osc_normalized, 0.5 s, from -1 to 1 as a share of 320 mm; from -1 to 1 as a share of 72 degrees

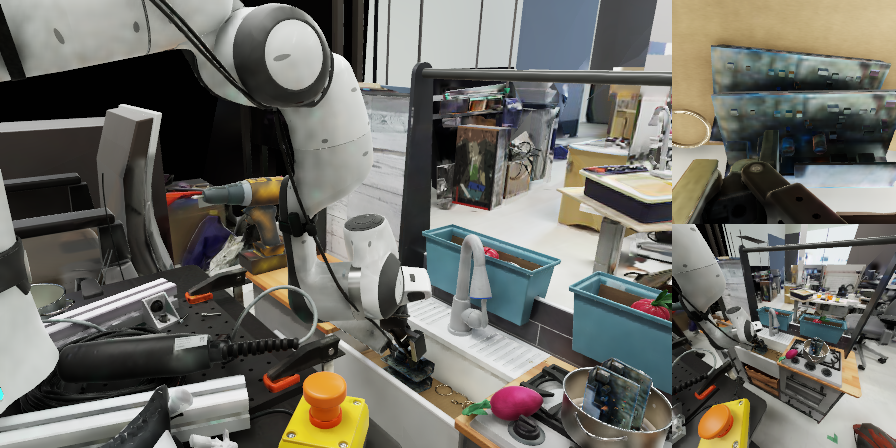R 653 79 -55, 35 9 -93, -15 99 4, 72. Camera 70 -558 512, 53 79 -31, 83 -56 0

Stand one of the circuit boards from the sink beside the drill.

[0.000, 0.000, 0.000, 0.001, 0.000, -0.001, 0.57]
